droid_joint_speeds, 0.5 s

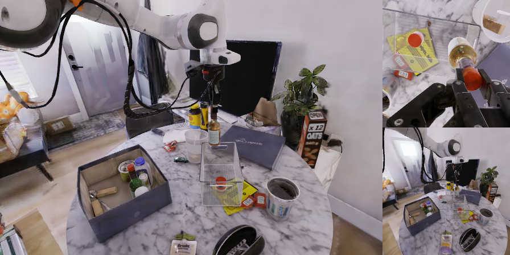R joints 0 35 -6 -73 4 110 39, 732 -60 316, 0 0 -100, 72 69 0, 24. Camera 179 -436 601, 65 59 -48, 64 -76 -7

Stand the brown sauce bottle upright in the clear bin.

[0.00, 0.09, 0.01, -0.09, 0.01, 0.18, 0.00, 1.00]
